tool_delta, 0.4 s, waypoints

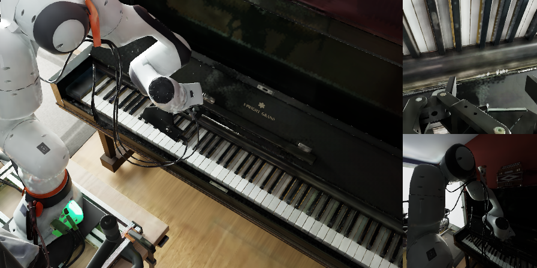R -56 1153 938, 13 84 52, -81 -21 55, 88. Camera 1240, 0 81 58, 100 0 0

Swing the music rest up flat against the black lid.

R495503501500500500500
